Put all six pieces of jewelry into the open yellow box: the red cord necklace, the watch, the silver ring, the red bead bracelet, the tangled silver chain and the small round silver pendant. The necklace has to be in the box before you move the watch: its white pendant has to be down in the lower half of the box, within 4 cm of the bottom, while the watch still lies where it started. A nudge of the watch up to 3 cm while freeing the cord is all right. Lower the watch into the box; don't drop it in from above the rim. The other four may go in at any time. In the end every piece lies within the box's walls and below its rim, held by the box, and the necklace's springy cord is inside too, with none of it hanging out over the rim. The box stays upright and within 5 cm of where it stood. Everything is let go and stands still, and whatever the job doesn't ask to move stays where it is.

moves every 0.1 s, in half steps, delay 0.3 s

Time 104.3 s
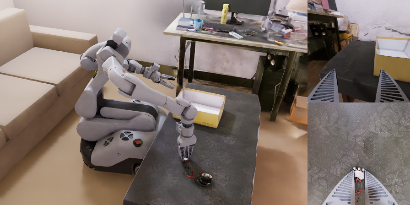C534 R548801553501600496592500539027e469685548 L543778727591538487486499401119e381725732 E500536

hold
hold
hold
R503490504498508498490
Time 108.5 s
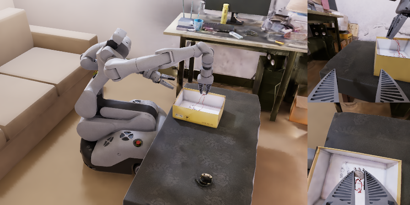C534 R590772677505597525598500479027e520682610 L543778727591538487486499401119e381725732 E500536

R493596505490500503490
R498568500492498501490
R497542505
R500520502
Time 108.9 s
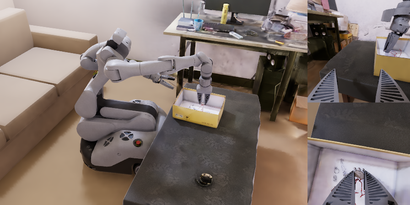C534 R590793677504599517598500479027e522695617 L543778727591538487486499401119e381725732 E500536

R502508500
R504502497
R504500497
R504500497
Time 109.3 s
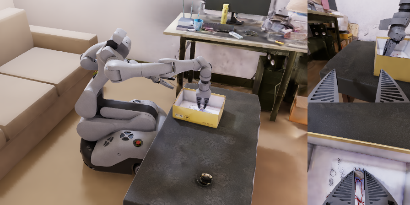C534 R589798677503599516598500480027e521699620 L543778727591538487486499401119e381725732 E500536

R504500497
hold
hold
hold
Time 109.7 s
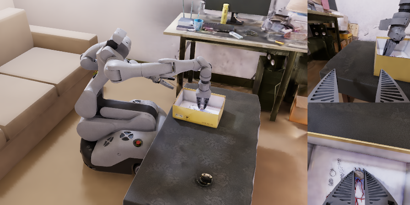C534 R589798677503599516598500480027e521699620 L543778727591538487486499401119e381725732 E500536

hold
hold
hold
hold
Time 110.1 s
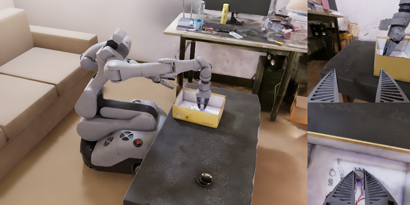C534 R590798677503599516598500480027e521699620 L543778727591538487486499401119e381725732 E500536

hold
hold
hold
hold
